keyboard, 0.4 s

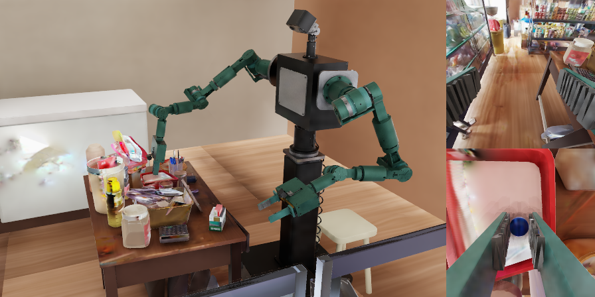R -336 820 1915, -17 98 -6, -30 0 95, 19. L 151 700 1278, -89 35 -30, -33 -2 94, 80. Camera 948, 0 34 94, 100 0 0

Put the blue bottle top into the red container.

R> f1 z15
